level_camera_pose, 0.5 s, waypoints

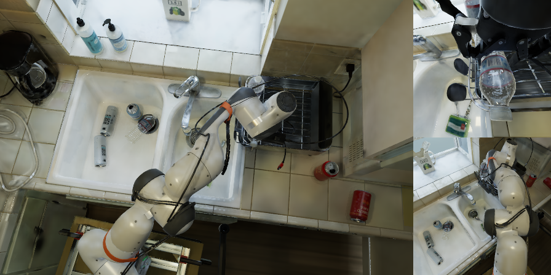R 212 1195 432, -10 98 16, 97 14 -19, 80. Camera 1289, 0 96 29, 100 0 0
R553799358490598516597514481080

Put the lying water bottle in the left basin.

R551798358488598518597515483064
